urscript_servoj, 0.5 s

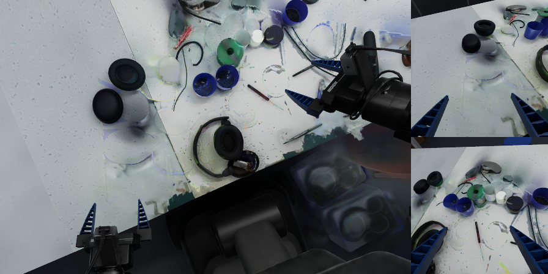R joints 2 -26 -11 -127 128 -74 80, 381 -201 183, 59 45 -67, 41 -88 -23, 101. L joints 43 14 19 -128 -108 -45 -32, 245 317 124, 78 -21 -59, -29 -96 -3, 101. Camera 357 104 843, -4 -7 -100, -34 -94 7
servoj([0.0375, -0.4556, -0.1948, -2.2150, 2.2281, -1.2882, 1.3904]) # right
rq_move(0) # right
servoj([0.7528, 0.2431, 0.3363, -2.2419, -1.8783, -0.7887, -0.5657]) # left
rq_move(0) # left

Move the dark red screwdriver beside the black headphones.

servoj([-0.3736, -0.5415, 0.3218, -1.8286, 2.3239, -1.3438, 1.5742]) # right
